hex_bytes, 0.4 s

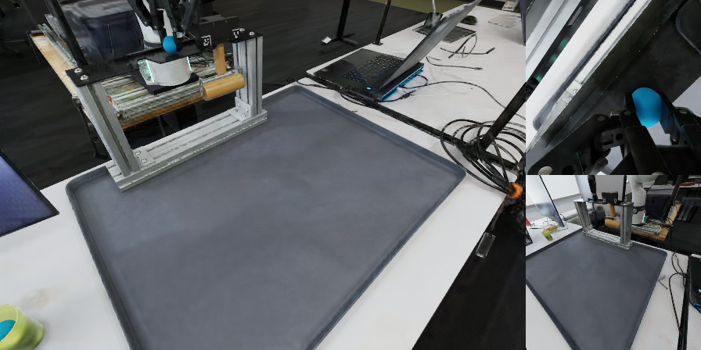R -187 194 566, -2 100 0, 99 2 -17, 26. Camera 487, 1 72 69, 100 -1 0

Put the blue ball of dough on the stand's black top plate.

7FC8037FF800800800FFA
